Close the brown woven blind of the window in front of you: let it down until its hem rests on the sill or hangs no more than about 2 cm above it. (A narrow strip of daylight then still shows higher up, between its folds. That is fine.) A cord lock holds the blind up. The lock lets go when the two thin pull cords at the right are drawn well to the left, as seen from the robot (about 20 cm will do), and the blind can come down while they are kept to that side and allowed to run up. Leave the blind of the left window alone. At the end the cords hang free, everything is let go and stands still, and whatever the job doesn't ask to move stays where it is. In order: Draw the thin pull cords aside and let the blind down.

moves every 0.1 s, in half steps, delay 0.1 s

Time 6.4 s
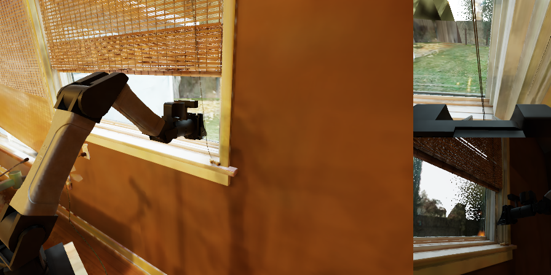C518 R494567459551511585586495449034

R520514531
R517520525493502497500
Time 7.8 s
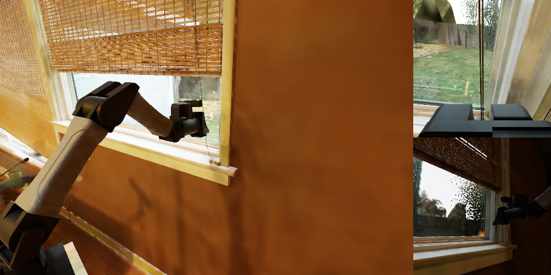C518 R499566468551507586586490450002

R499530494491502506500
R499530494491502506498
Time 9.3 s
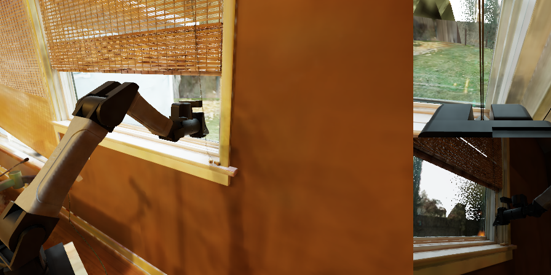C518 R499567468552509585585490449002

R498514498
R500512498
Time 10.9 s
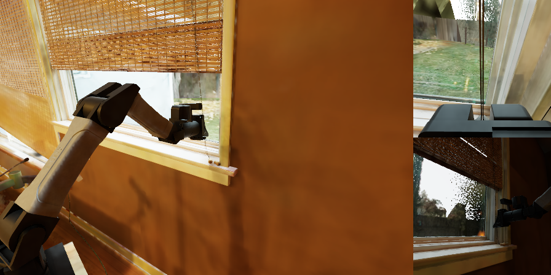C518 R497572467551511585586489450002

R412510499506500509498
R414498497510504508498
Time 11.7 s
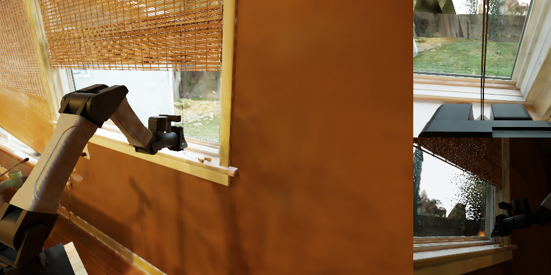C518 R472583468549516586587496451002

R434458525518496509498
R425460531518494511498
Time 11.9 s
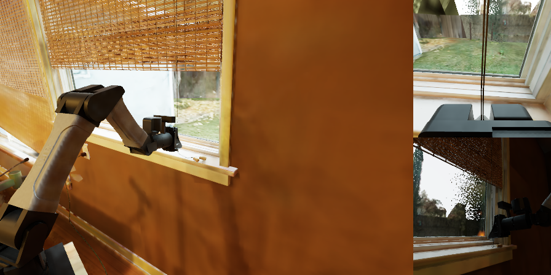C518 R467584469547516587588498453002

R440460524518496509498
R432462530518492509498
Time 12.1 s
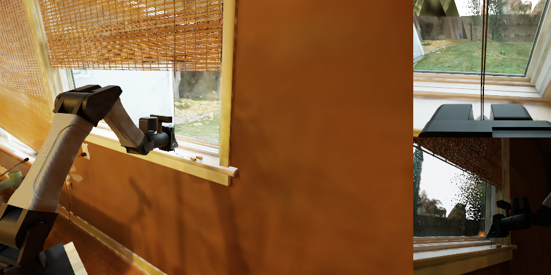C518 R462584471545515588589501454002

R429466532516490511498
R422468538516488511498
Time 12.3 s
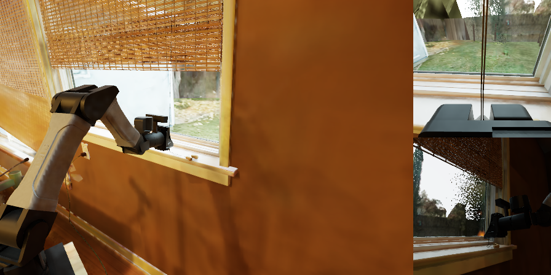C518 R457583473543515589590503456002

R435470533514490509498
R430470538514486511498
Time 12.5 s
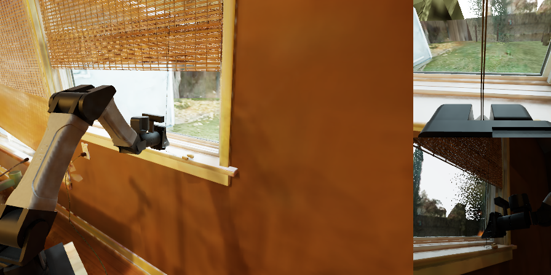C518 R451583475540514590591505459002

R427474543513484514498
R418476549513482514498
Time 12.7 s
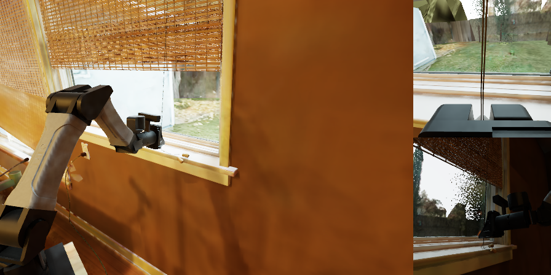C518 R447583477538513592592508461002

R431476542511484512498
R423478542511482512498
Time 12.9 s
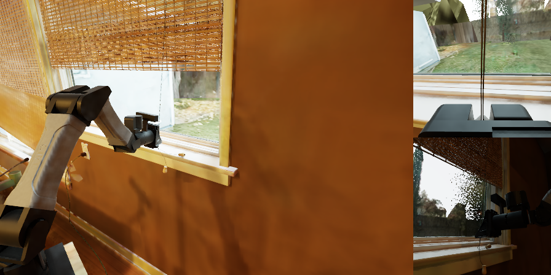C518 R442582480535512593593511464002

R417480545509482513498
R408480551507480515498
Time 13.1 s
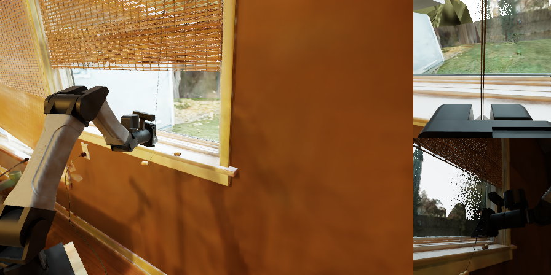C518 R438581482532511594593513466002

R420484540505482513498
R416482539505482513498
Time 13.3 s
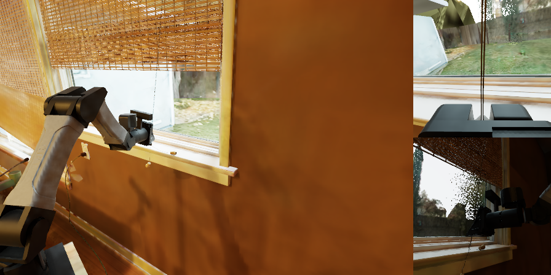C518 R432580486529511595594516470002

R414482541503482514498
R409480546503482516498
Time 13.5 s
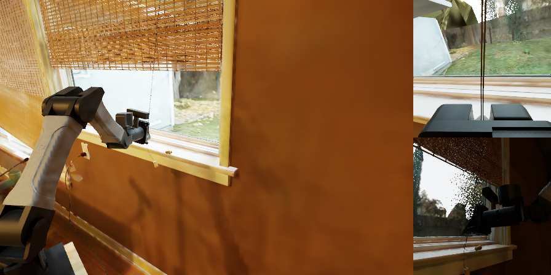C518 R428580488527510596594518472002

R405472545503482516498
R405466543503484516498
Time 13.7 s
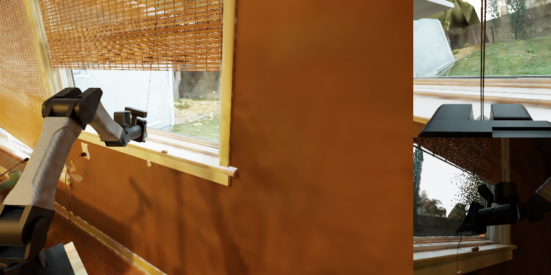C518 R422578492523510597595520475002

R429450532502488512498
R453436521502490510498
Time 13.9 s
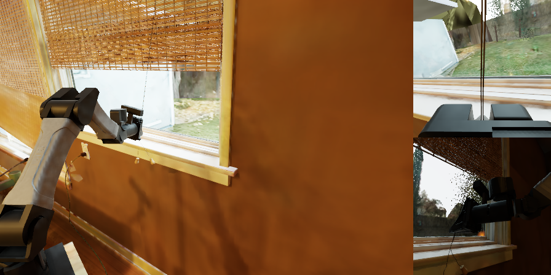C518 R416577494520512597595523478002

R477422509505494507498
R493404504507496507498
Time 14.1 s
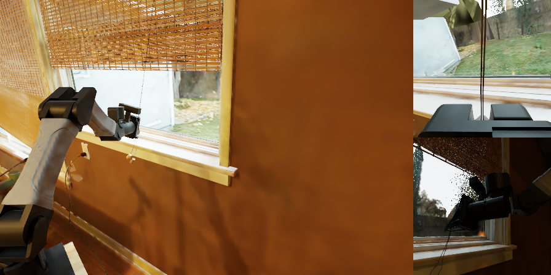C518 R415577495519514597595523478002

R498380498513498506498
R504356499519498504498
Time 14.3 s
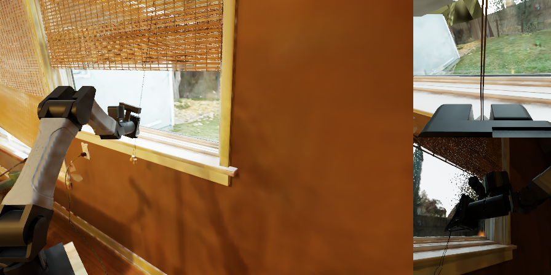C518 R415577494519518597595522477002

R501356504525498505498
R505322503535498503498
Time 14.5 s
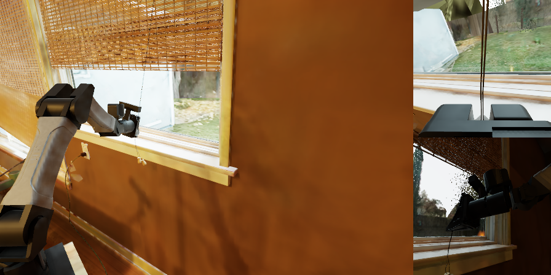C518 R415575493519520596595522477002

R505332505535498503498
R504344507533498504498
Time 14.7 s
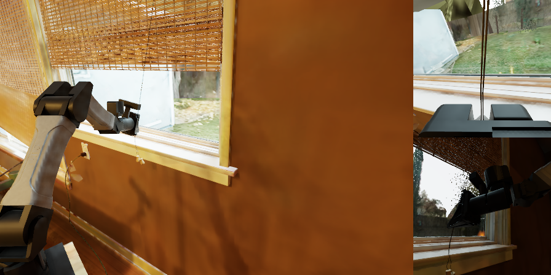C518 R415572493519519596595522477002

R511324504537498503498
R507338505535498503498
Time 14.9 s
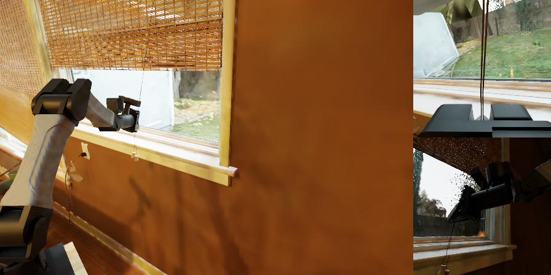C518 R416569493520517597595523477002

R503350506535496501498
R510316500541498500498
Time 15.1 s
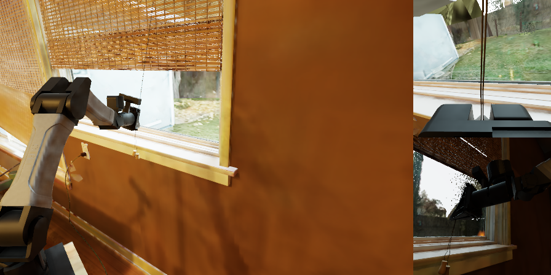C518 R417566492520516597594523476002

R506326499541496500498
R504334499539496501498
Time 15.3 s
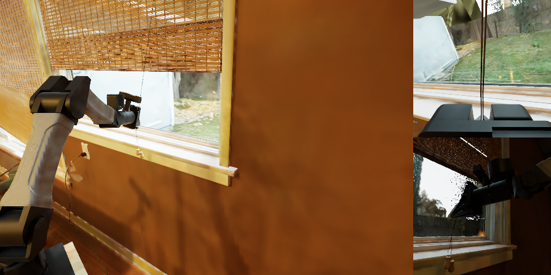C518 R418563492521514597594523476002

R500348502537496501498
R507322496542496498498
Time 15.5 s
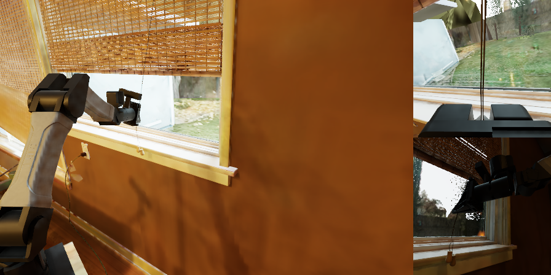C518 R418561492521513597594524476002

R507328496540496498498
R506332497540496498498
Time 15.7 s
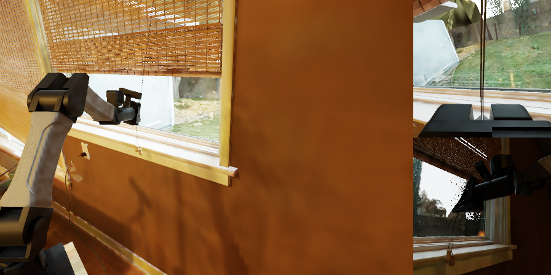C518 R419559492521512597594524476002

R502342498539496501498
R496356499536496499498
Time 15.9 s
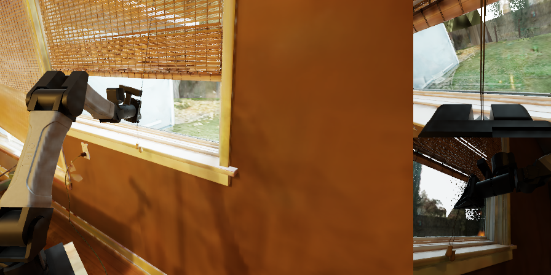C518 R420556491522510597594524476002

R507322493542496498498
R507326493542496498498
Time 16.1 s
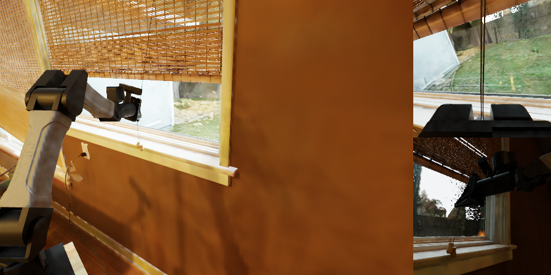C518 R420554491522509597594524477002

R505336493540496498498
R516312489544498495498
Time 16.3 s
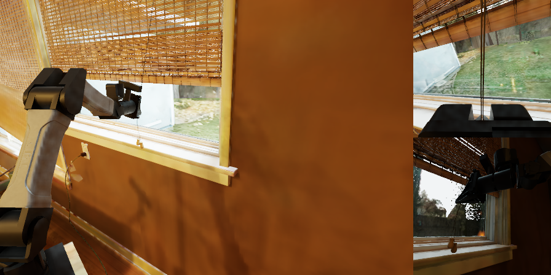C518 R421548491522505598594525478002

R513336491540498496498
R509356492536498497498
